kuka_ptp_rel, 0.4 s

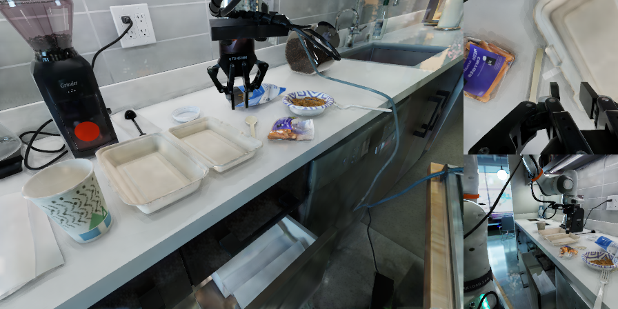R joints 4 4 -1 -126 2 130 45, 539 34 102, -1 3 -100, 71 71 1, 25. Camera 242 450 303, 52 -65 -56, -81 -58 -8

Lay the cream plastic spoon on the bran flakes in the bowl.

PTP_REL {A1 -0.98, A2 0.22, A3 -1.10, A4 -1.95, A5 -0.93, A6 2.31, A7 2.64}
GRIP(25.6)
